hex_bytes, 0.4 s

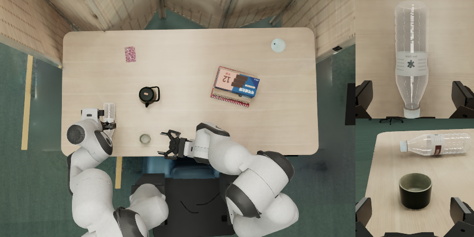R -95 1296 -50, -93 34 14, 15 0 99, 85. L -367 1225 42, 0 99 14, 100 0 0, 85. Camera 1365, -1 100 6, 100 1 0

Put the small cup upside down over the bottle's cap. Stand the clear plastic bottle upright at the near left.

7AB8259EC8008008000038037F0A5F800800800003
